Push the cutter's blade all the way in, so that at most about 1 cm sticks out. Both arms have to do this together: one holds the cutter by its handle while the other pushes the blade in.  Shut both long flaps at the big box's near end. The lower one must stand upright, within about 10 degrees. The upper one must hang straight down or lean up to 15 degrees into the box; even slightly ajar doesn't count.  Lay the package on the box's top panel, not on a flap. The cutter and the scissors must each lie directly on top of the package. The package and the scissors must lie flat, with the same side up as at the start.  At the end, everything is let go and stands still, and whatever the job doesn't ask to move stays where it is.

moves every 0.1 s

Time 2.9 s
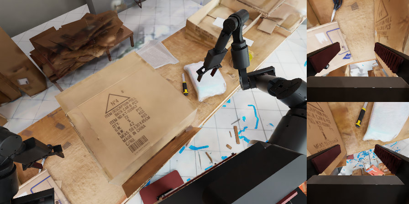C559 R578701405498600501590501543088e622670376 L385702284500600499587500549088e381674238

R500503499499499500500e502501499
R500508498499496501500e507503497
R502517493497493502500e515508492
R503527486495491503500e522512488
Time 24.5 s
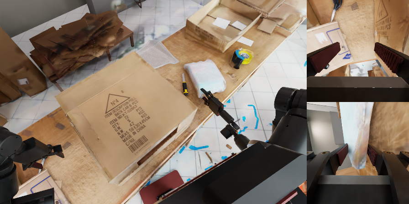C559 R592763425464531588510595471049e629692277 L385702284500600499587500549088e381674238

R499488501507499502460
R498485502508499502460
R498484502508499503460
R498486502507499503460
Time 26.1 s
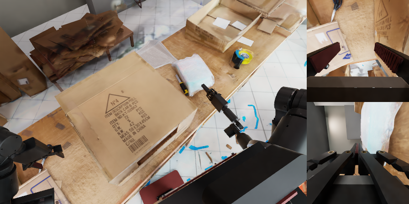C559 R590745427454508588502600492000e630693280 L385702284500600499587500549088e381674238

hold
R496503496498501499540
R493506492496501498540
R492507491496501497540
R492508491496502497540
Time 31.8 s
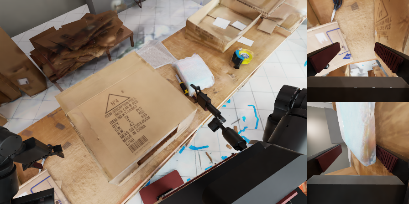C559 R573767434465537586514593465084e621696286 L385702284500600499587500549088e381674238

R498500505
R499500505
R499501504
R499500503
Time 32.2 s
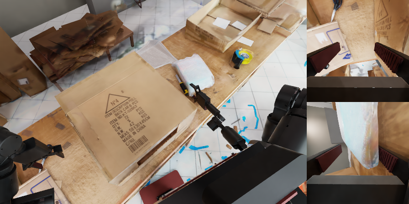C559 R572767436464537586514593466084e621696288 L385702284500600499587500549088e381674238

R499500503
R500500503
R499500503
R499500503
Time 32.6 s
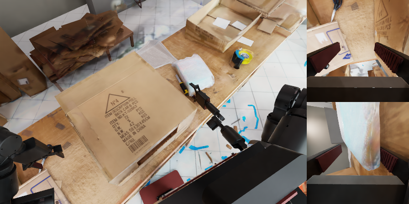C559 R572767437464537586514593466084e621696289 L385702284500600499587500549088e381674238

R499500503
R500500502
R500500502
R500501503
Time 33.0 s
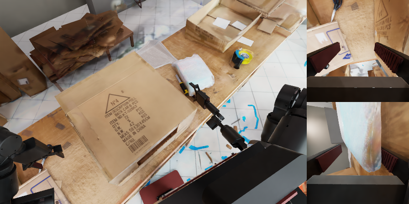C559 R571767438464537586514593466084e621697290 L385702284500600499587500549088e381674238

R499500503
R499500502
R499500502
R500500503
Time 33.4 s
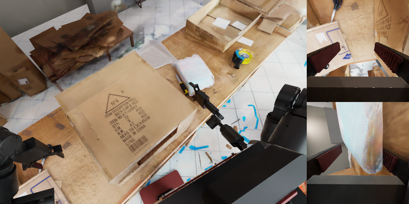C559 R571767439464537586514593466084e620697291 L385702284500600499587500549088e381674238

R500500503
R500500501500500500460
R500500500500500500460
R500500500500500500460
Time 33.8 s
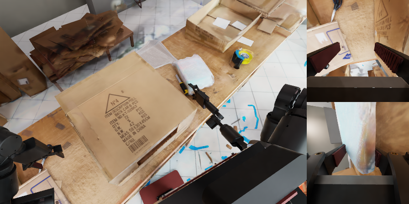C559 R571768439465538586514593465058e620697291 L385702284500600499587500549088e381674238

R500501500500500500460
R500500500500500500460
R501500500500500500460
hold
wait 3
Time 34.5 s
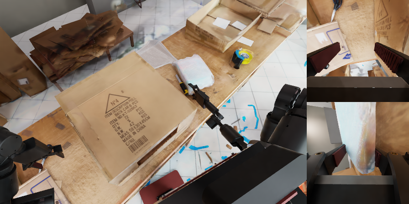C559 R571768439465538586514593465058e620697291 L385702284500600499587500549088e381674238

R499493501504500502490
R499487502507499503490
R501491501506499502490
R499489501507499502490
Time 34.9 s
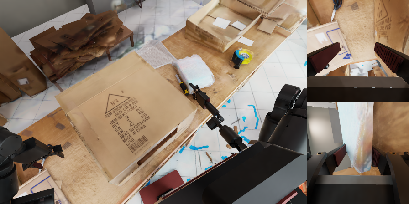C559 R572766439463530588511595472056e617697291 L385702284500600499587500549088e381674238

R499485502508499504490
R499488502506499503490
R499488502507499502460
R498484502509498502460
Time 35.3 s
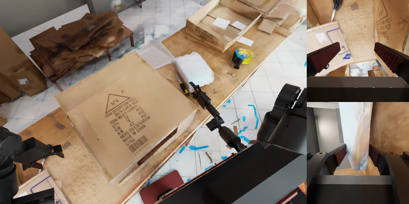C559 R571761439460520590506598481054e614697292 L385702284500600499587500549088e381674238

R498487502507499502460
R499494501503499500490e491500502
R499497501e493499501
hold
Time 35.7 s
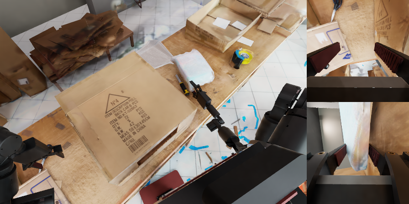C559 R571759440460516590505599484054e612697293 L385702284500600499587500549088e381674238

R499498500
R499498500
R499498500
R499498500
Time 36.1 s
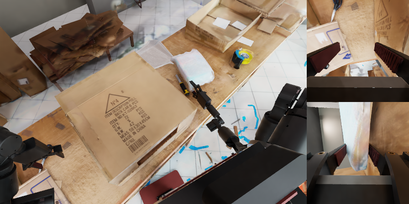C559 R571759440459516590505599485054e612697293 L385702284500600499587500549088e381674238

hold
hold
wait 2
R500494501501499501490
R500488501502497501490
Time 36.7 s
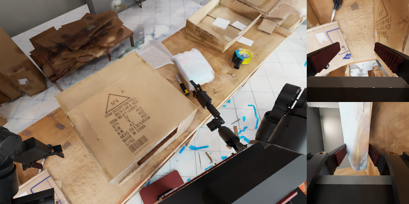C559 R571757440458514590505599486054e613697293 L385702284500600499587500549088e381674238

R500486501502497501490
R499486501502497501490
R499486501502496501490
R500489501502497501490
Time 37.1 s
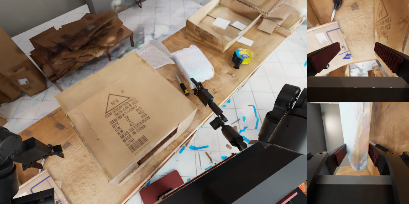C559 R571751441454511588503599489054e618697293 L385702284500600499587500549088e381674238

R500489501502497500490
R499488501502497501490
R499486501502497501490
R499486501502496501490
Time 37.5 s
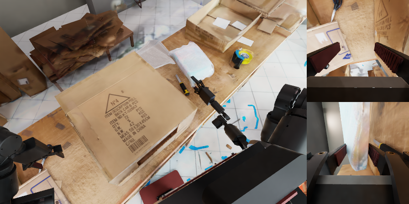C559 R570746441450508586502600492054e622698294 L385702284500600499587500549088e381674238

R500486501502496501490
R500490501
R500489501502498500490
R499487501502497501490
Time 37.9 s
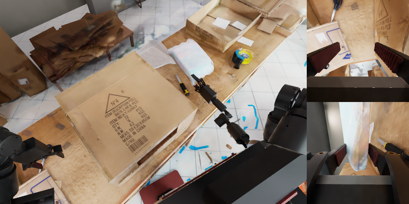C559 R570740442446505584501600495054e626698295 L385702284500600499587500549088e381674238

R499486501502496501490
R500486501502496501490
R500486501502496501490
R500490501
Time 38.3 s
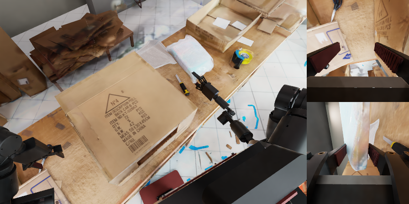C559 R570735442442502581500600498054e631698297 L385702284500600499587500549088e381674238

R500496501e499500501
hold
hold
hold
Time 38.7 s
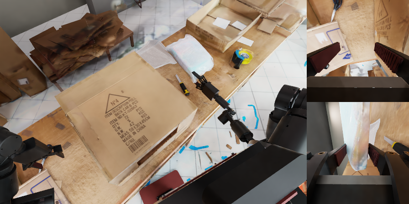C559 R570734442441502581500600498054e631698297 L385702284500600499587500549088e381674238

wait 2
R502497502e501500502
R508488507502499501490e507500506
R516477513503497502490e514500513
R522465518504496502490e521500518
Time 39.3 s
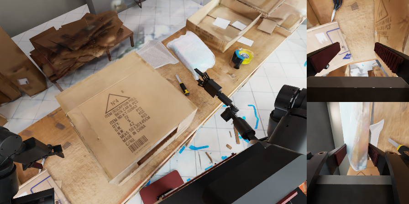C559 R574727446439498579497600500054e635698301 L385702284500600499587500549088e381674238

R525455521505495501490e527498522
R525445522505492502490e532496527
R523438521505490501490e535493531
R519433518504489500490e536490533
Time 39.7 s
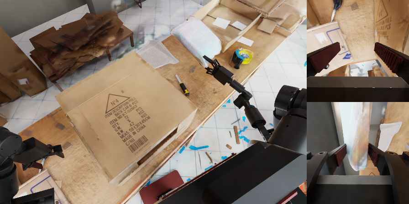C559 R584704455430491571492600504054e648696312 L385702284500600499587500549088e381674238

R513431513504488499490e536486534
R507431508503488498490e536483535
R501434502501487498490e534480535
R496440498501487496490e530478535
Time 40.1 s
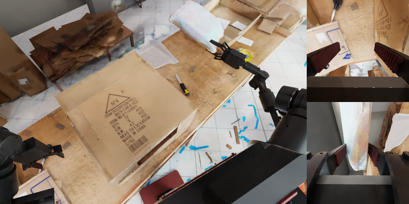C559 R586676457418491556491600503054e662689326 L385702284500600499587500549088e381674238

R493446495500488495490e526477534
R491453493499489495490e522478531
R491461492499491494490e518479527
R492470492499493495490e514482522
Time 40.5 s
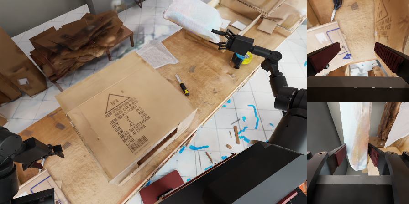C559 R581658454409498542498600499054e671681338 L385702284500600499587500549088e381674238

R493478494499495496490e510486516
R496488497499497498490e506491510
R500494500e502497504
R501498501
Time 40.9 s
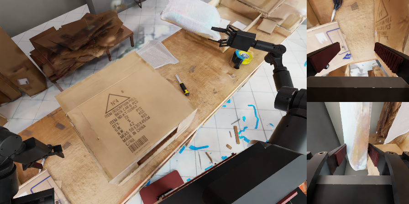C559 R580654452408502538501600498054e673677342 L385702284500600499587500549088e381674238

R501498502
R501498502
R502498502
R502499502
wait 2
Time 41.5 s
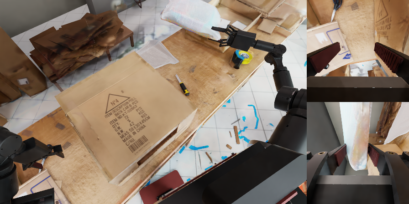C559 R580653452408501538500600498054e672678342 L385702284500600499587500549088e381674238

hold
R490505493500498500490e496503500
R464519472498490500490e486509502
R431533442496479499490e472516506
R406537412495470500490e459521508
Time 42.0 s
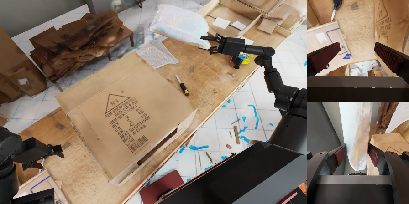C559 R560662435402503518502600494053e665681344 L385702284500600499587500549088e381674238

R396530386497464501490e450522508
R401519367499461502490e445519508
R419506362502460503490e445515508
R442499372504463503490e449510508
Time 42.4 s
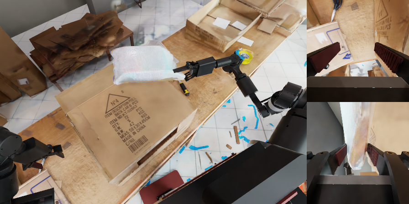C559 R523670381407502462504600495052e645689347 L385702284500600499587500549088e381674238

R464495398504470503490e458505507
R483496437503482502490e474502504
R494497476501493501490e490501501
R499499495500498500460
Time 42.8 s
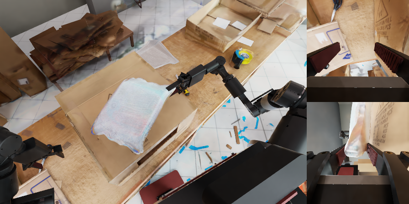C559 R516669358418501442501600500050e635690348 L385702284500600499587500549088e381674238

R500500499499500499460
R500500499499500499460
hold
hold
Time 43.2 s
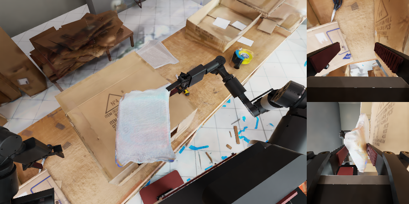C559 R516669358418501442501600501049e635690348 L385702284500600499587500549088e381674238

R500507500499500498490
R501512500501500498490
R501513500502500498490
R501514499501500497490
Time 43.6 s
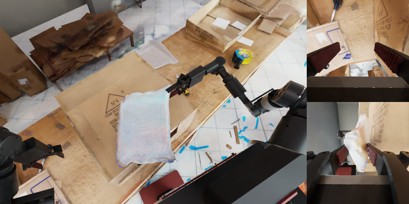C559 R516673358418504443504600502049e635690348 L385702284500600499587500549088e381674238

R502515499501500497490
R502514500501500497490
R501512500501500497490
R501511500
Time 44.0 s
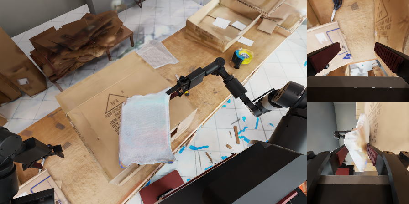C559 R517678358418508443507600503049e637690348 L385702284500600499587500549088e381674238

R501511499501500498490
R501511499
R501510500502499499490
R501510499502499498490
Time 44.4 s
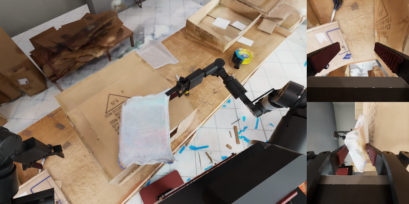C559 R517681359418509443508600504048e637690348 L385702284500600499587500549088e381674238

R501509499
R501508499
R501508499501500499490
R501508499
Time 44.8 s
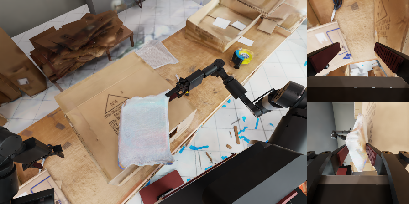C559 R517682358419510443509599506047e637690348 L385702284500600499587500549088e381674238

R501506500501500498490
R500506500
R500506499
R501506499
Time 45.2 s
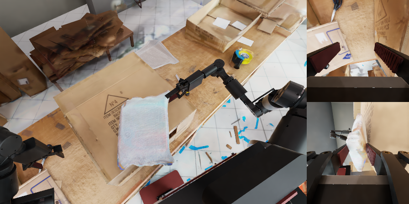C559 R517684358419512443510599506046e637690348 L385702284500600499587500549088e381674238

R501506499501500499490
R501505499
R501505499
R500505500501500498490
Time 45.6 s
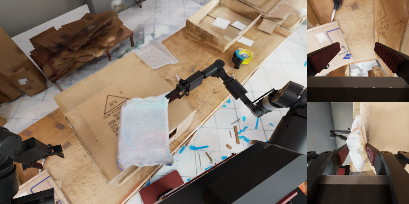C559 R517685358419512443510599507046e638690347 L385702284500600499587500549088e381674238

R500505500
R501505499
R501505499
R501505499
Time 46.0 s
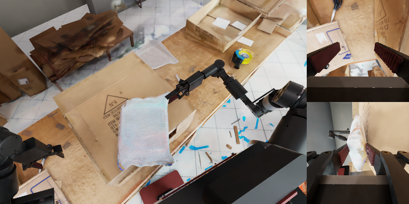C559 R517686358419513443511599508045e638690347 L385702284500600499587500549088e381674238

R500505500
R500505499
R501504499501499499490
R501505499
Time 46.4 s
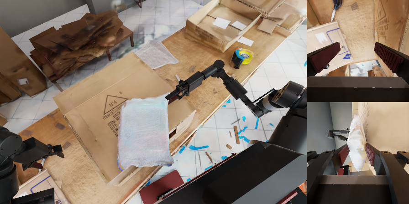C559 R517687358419514443511599508044e638690347 L385702284500600499587500549088e381674238

R500504499
R500503499
R500502499
R501502500
hold
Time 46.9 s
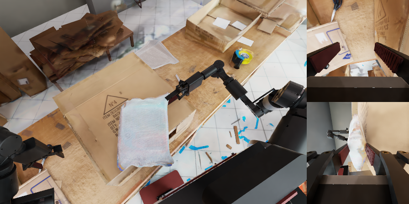C559 R517688358419514443512599508044e638690347 L385702284500600499587500549088e381674238

hold
hold
hold
R500500499501500500462
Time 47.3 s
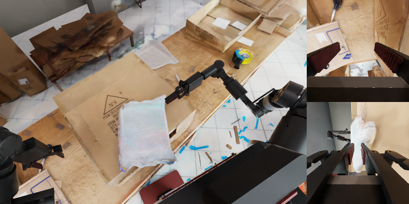C559 R517689358419515443513599508010e638690348 L385702284500600499587500549088e381674238

R500500500500500499481
hold
hold
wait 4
R504498499504498494500
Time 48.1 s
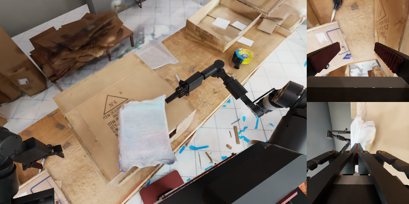C559 R518689358420517443515598508000e638688349 L385702284500600499587500549088e381674238

R507497499508496487500
R509496500511495485500
R509496500512495485500
R509496500512495485500
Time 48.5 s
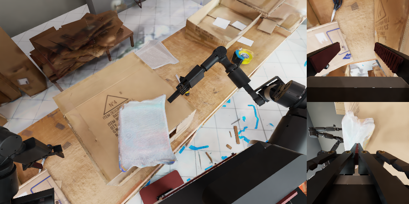C559 R521687358430542442536591522000e639680362 L385702284500600499587500549088e381674238

R509496499512494485500
R509496498512494485500
R508496497511494485500
R507497494511494485500
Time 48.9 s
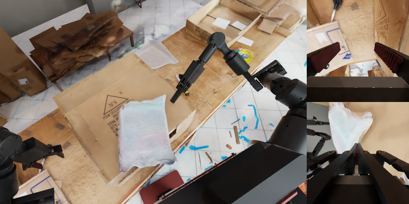C559 R525686356447565445553575539000e634668376 L385702284500600499587500549088e381674238

R507497491511495485500
R505498489509495488500
R503500488507496492500
R503501486506497493500
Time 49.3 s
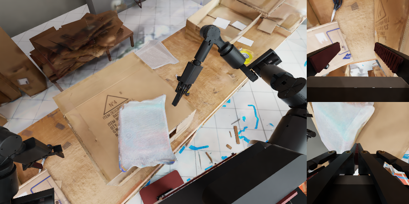C559 R527686351463579451562560550000e625659383 L385702284500600499587500549088e381674238

R503500487506497493500
R502500487505497493500
R501500486505497493500
R501501486505497493500
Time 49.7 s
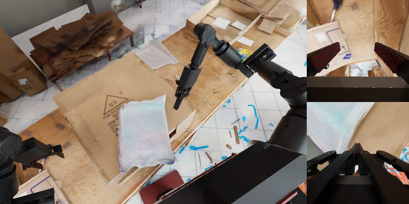C559 R529687346474586457567549556000e617654386 L385702284500600499587500549088e381674238

R501501486505496493500
R501500490503497495500
R501500490503498496500
R502501487504498494500
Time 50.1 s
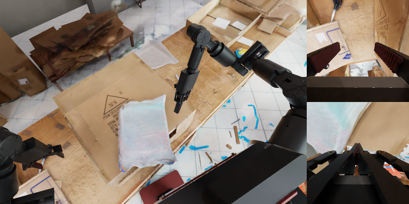C559 R529687341483590461569539561000e609651386 L385702284500600499587500549088e381674238

R501501485505497493500
R501501485505497493500
R501500490504497495500
R501500490503497495500
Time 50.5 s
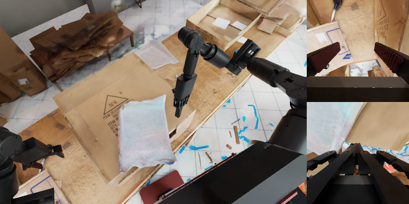C559 R530688336493594466570529566000e598648384 L385702284500600499587500549088e381674238

R501501488504498494500
R501502485505497493500
R501502485505497493500
R501501489503498495500e483491496
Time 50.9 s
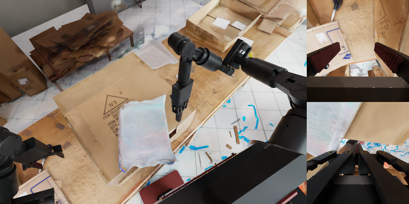C559 R531689331503596472570518569000e588646381 L385702284500600499587500549088e381674238

R501501490502498497500e490494497
R501501487
R501502486501499498500
R501502486
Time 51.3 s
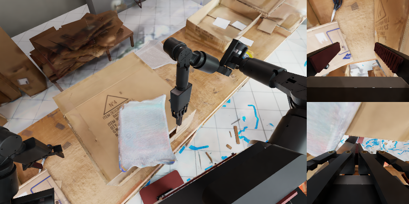C559 R531690326507596474570514570000e584645379 L385702284500600499587500549088e381674238

R501502486501499498500
R501503486502499498500
R501502485502499498500
R501501490
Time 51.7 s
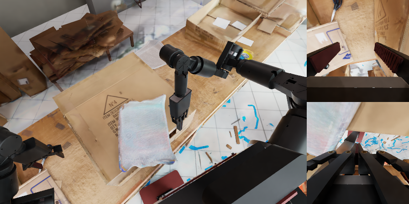C559 R532690320510597476570511571000e580646376 L385702284500600499587500549088e381674238

R500501491
R500503488501499499500
R501503486
R501502485500499499500
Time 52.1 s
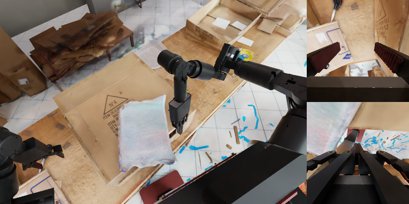C559 R532691315511597477570509571000e577646374 L385702284500600499587500549088e381674238

R501503486501499498500
R501503486
R501503486
R501503486501499499500
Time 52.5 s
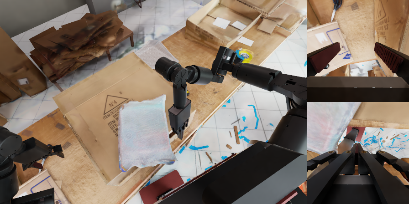C559 R532693310513597478569507572000e573647370 L385702284500600499587500549088e381674238

R501503485e491497494
R501502485500499498500e492497494
R501502486
R501503486501500499500
